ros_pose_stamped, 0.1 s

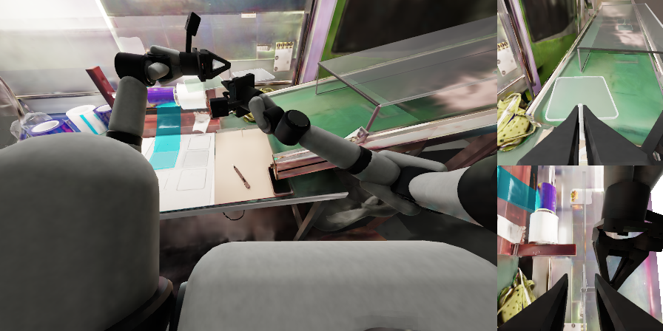R 558 127 365, 74 68 -1, 1 0 100, 28. L 623 126 409, 39 -91 -12, -92 -40 -1, 4. Base. Camera 64 58 547, 69 1 -72, 0 -100 -1
right_pose: {position: {x: 0.5583, y: 0.1274, z: 0.3648}, orientation: {x: 0.286, y: 0.649, z: 0.646, w: 0.283}}
right_gripper: {position: 0.0281}
left_pose: {position: {x: 0.6229, y: 0.1258, z: 0.4092}, orientation: {x: 0.625, y: -0.414, z: 0.554, w: 0.361}}
left_gripper: {position: 0.0042}
base: {forward: 0.0000, left: 0.0000, turn_left: 0.000}

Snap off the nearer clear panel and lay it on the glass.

right_pose: {position: {x: 0.5684, y: 0.1391, z: 0.3660}, orientation: {x: 0.286, y: 0.645, z: 0.651, w: 0.280}}
right_gripper: {position: 0.0278}
left_pose: {position: {x: 0.6229, y: 0.1257, z: 0.4092}, orientation: {x: 0.625, y: -0.414, z: 0.554, w: 0.362}}
left_gripper: {position: 0.0000}
